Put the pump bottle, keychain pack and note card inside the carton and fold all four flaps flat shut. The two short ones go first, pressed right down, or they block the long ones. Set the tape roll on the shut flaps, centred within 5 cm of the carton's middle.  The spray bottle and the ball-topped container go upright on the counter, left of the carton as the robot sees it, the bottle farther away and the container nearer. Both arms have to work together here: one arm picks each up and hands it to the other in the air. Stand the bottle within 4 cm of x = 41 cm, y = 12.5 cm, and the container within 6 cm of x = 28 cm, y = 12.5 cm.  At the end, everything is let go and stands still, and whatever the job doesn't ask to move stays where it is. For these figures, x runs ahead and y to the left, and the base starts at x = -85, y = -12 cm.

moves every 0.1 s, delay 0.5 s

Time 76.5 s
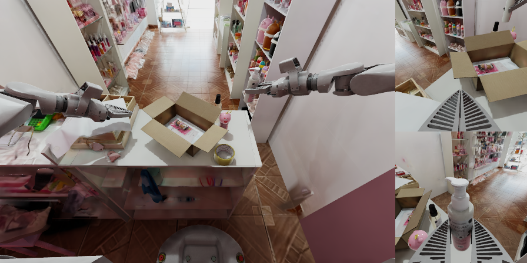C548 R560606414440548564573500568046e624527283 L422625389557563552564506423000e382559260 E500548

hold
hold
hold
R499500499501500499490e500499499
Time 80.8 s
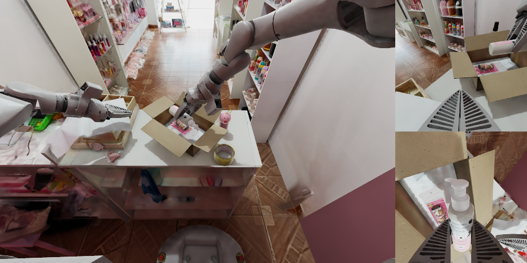C548 R481626381445583508429459443046e574518318 L422625389557563552563506423000e382559260 E500548

hold
hold
hold
R499506500
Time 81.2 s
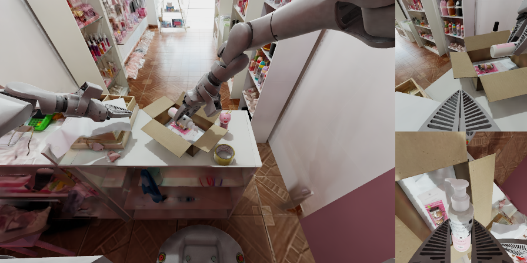C548 R480626379445583507431459441046e574518318 L422625389557563552563506423000e382559260 E500548

R499512500
R499517498
R498517498
R498517498
R498517498
R498518498
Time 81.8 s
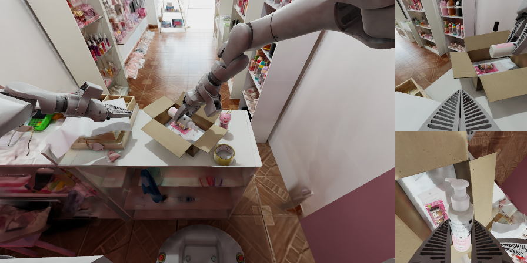C548 R480627380445583507431459441046e573519318 L422625389557563552563506423000e382559260 E500548

R498515498
R498515498
R498516498
R498517497
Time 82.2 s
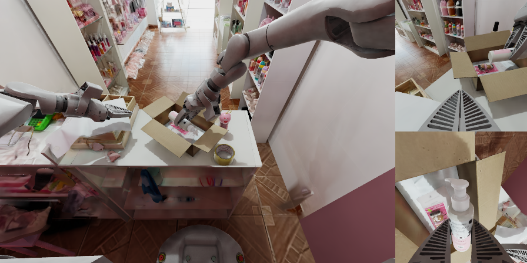C548 R479633380445583507431459441046e573523318 L422625389557563552563506423000e382559260 E500548

R498517497
R498517498
R498517498
R498517498
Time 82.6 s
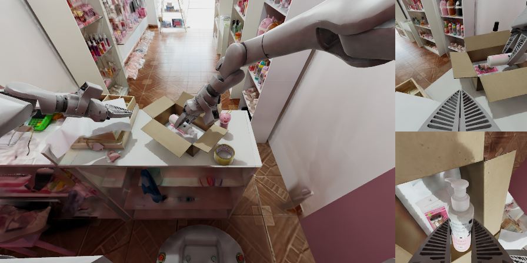C548 R479639380445583507431459441046e571527318 L422625389557563552563506423000e382559260 E500548

R498516497
R498512497
R498509497
R499507499
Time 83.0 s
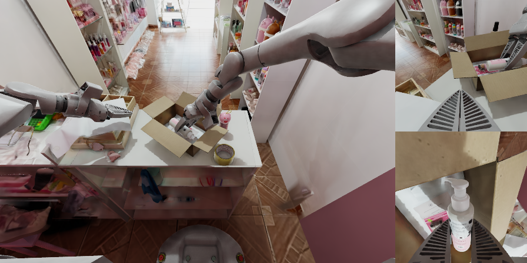C548 R479645380445583507431459441046e570531319 L422625389557563552563506423000e382559260 E500548

R499506498
R499504498499499499515
R499503498499499499515
R499502497499500500511
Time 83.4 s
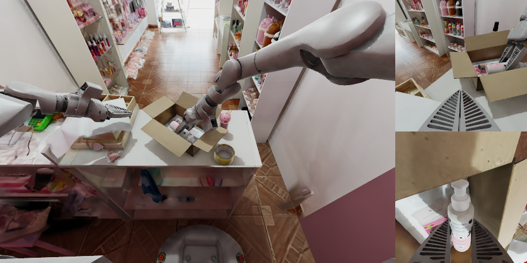C548 R478649380445583507431459441046e569535318 L422625389557563552563506423000e382559260 E500548

R500503496
R500503496
R500502497
R500502497
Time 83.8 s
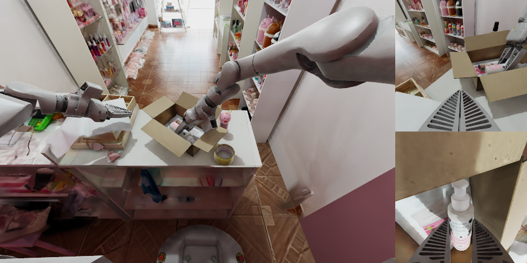C548 R478651381445583507431459440053e568536318 L422625389557563552563506423000e382559260 E500548

R501495498
R501489499
R500483502
R500481502
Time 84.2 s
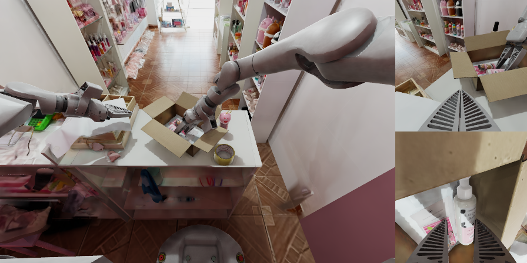C548 R478651380445583506431459441059e568536318 L422625389557563552563506423000e382559260 E500548

R500483501
R500483502
R500483501
R500481501
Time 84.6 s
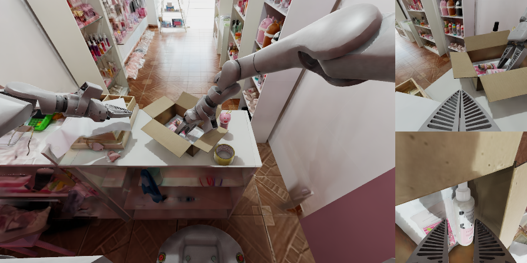C548 R479649379445584506431459441059e569535318 L422625389557563552563506423000e382559260 E500548

R500481501
R499483502
R499484502501500500491
R500483501501500500491
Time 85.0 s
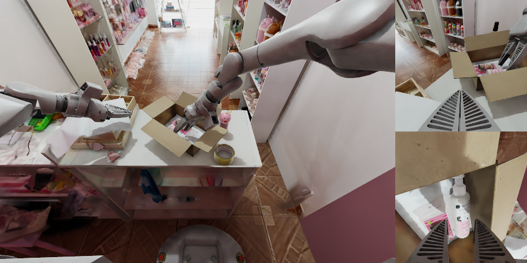C548 R479644379445584506431459441059e570531319 L422625389557563552563506423000e382559260 E500548

R500484501500500500483
R499489501500500500483
R498494501500500501483
R498496501500500501483
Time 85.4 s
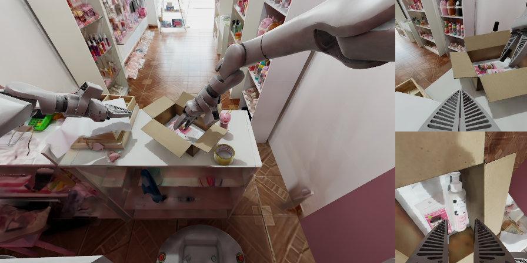C548 R479639379445584506431459441057e571527318 L422625389557563552563506423000e382559260 E500548

R498497501500500501483
R498497501500500500486
R498497501500500500490
R498498500500500500495
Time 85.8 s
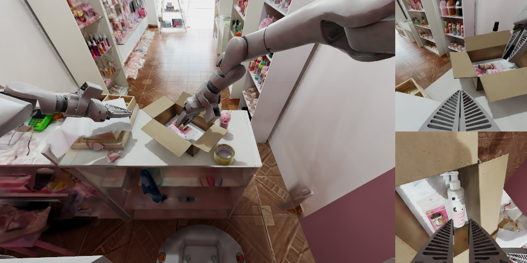C548 R480635379446584506430459441031e572524318 L422625389557563552563506423000e382559260 E500548

R499498500
hold
hold
hold
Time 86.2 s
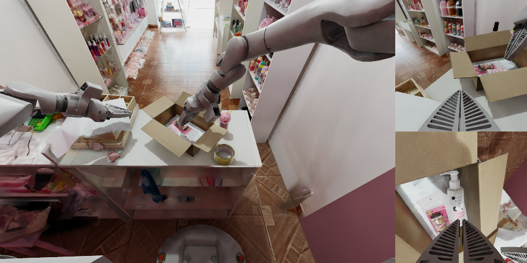C548 R480634379446584506431459441002e572524318 L422625389557563552563506423000e382559260 E500548

hold
R503499501499502500500e503500500
R512497505497508501500e510500499
R524494510493515502500e520500497
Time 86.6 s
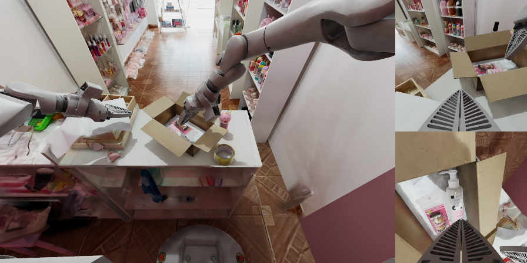C548 R479634379445584506431459441000e572523318 L422625389557563552563506423000e382559260 E500548

R535490511490521503500e529500494
R543487509486525504500e536500491
R547484502483526505500e540501488
R546479496482525506500e541501485
R542475489481523507500e541502482
R536471485481519508500e539503481
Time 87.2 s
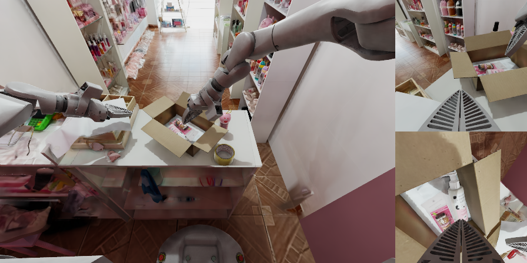C548 R484632381445583508424454455000e577523317 L422625389557563552564506423000e382559260 E500548

R530470484483515509500e534504480
R524471485486512509500e530503481
R518476487490509507500e523502484
R511484492495505504500e515501489
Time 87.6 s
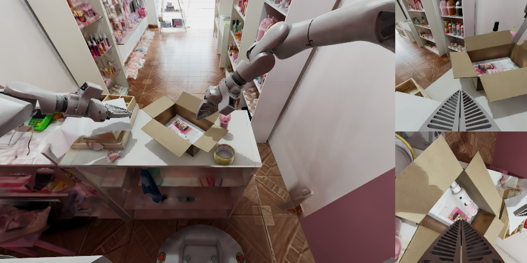C548 R500624380441581508419442496000e592524312 L422625389557563552564506423000e382559260 E500548

R506494497498502502500e506501495
R502499500
R502501501
R501502501
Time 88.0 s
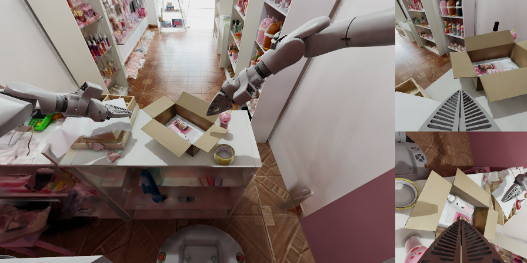C548 R510612374433574503429435525000e603525306 L422625389557563552563506423000e382559260 E500548

R501502500
R501502500
hold
hold
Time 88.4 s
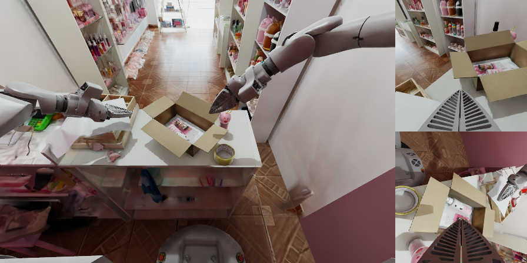C548 R512609372431572503431433529000e607525303 L422625389557563552563506423000e382559260 E500548

hold
R503502501499502500500e501502499
R508506503495506502500e504508497
R517512504489512503500e509516493
R527519504484518504500e513523488
R535523503481522506500e518527483
R543527498478524507500e519529479
R547528493476524507500e518529476
R548528489475522507500e517527476
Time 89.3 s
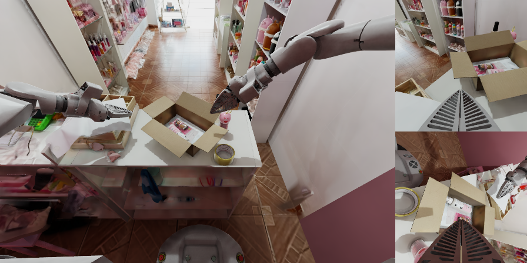C548 R513610373430571504435434537000e608527302 L422625389557563552563506423000e382559260 E500548

R546525485477520508500e514524476
R541521483480517507500e513519477
R532514485485513506500e510514481
R521509491491507504500e506509489
